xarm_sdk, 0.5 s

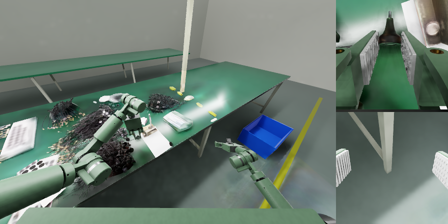R 663 -428 -106, 73 -2 -68, -3 -100 -1, 85. L 619 224 24, 12 4 -99, 31 -95 0, 25. Base. Camera 110 1 648, 79 1 -62, 0 -100 0
right.set_servo_cartesian([663.0, -428.0, -105.8, -179.2, -46.9, -2.4])
right.set_gripper_position(850)
left.set_servo_cartesian([619.2, 224.1, 24.2, 179.9, -7.0, 18.0])
left.set_gripper_position(254)
base.move(0.0, 0.0, 0.0)

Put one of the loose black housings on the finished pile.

right.set_servo_cartesian([663.0, -428.2, -106.0, -179.2, -46.9, -2.3])
left.set_servo_cartesian([618.9, 224.2, 50.3, 180.1, -7.0, 18.0])
left.set_gripper_position(203)
base.move(-0.2, 0.0, 0.0)
